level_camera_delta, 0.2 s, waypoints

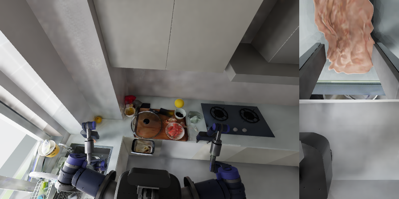R 511 1185 466, 0 100 0, 100 0 -8, 90. L -575 1286 526, -6 100 1, 99 6 -12, 43. Camera 1311, 0 77 64, 100 -1 0

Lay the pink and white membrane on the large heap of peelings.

R501499502500500500500 L500473501501500500498
